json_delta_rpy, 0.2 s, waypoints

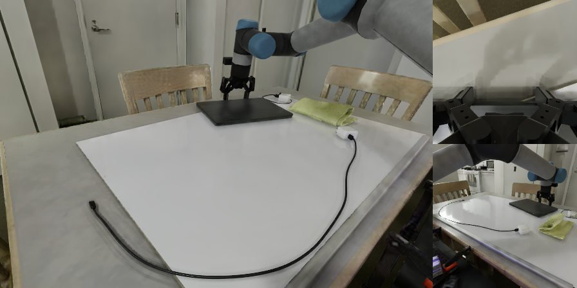R 879 -195 15, 13 -4 -99, -31 -95 0, 85. Camera 193 511 307, 66 -59 -46, -64 -76 5

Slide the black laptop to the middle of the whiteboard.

{"arm": {"position": {"x": -13.0, "y": 9.3, "z": 6.2}, "rotation": {"roll": 0.4, "pitch": 0.1, "yaw": 0.1}}}
